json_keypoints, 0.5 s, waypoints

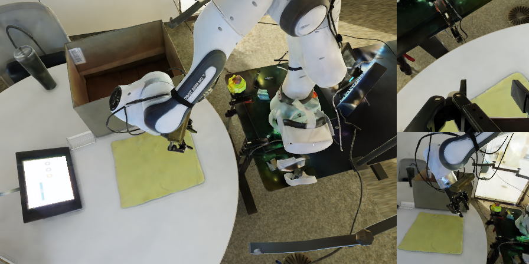R 450 138 231, -57 8 -82, 44 87 -22, 58. Camera 508 537 1062, -9 -45 -89, -98 20 0
{"arm": {"points": [518.1, 128.9, 329.1, 432.6, 104.0, 239.7, 466.6, 172.0, 222.2]}}

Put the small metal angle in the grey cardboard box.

{"arm": {"points": [348.2, 267.0, 266.7, 267.4, 228.5, 177.6, 267.8, 307.1, 177.9]}}
